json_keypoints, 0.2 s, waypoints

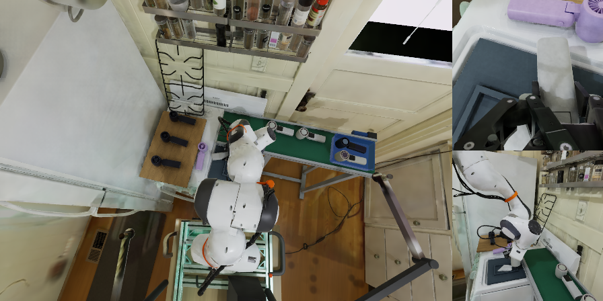R 451 40 76, -10 63 -77, 99 16 0, 39. Camera 132 -7 1152, 31 3 -95, 6 -100 -1
{"arm": {"points": [463.9, -36.2, 168.0, 422.1, 34.9, 75.9, 480.7, 44.2, 75.6]}}

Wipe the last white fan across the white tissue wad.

{"arm": {"points": [457.0, -7.2, 260.5, 438.4, 42.6, 152.5, 458.2, 45.6, 152.3]}}
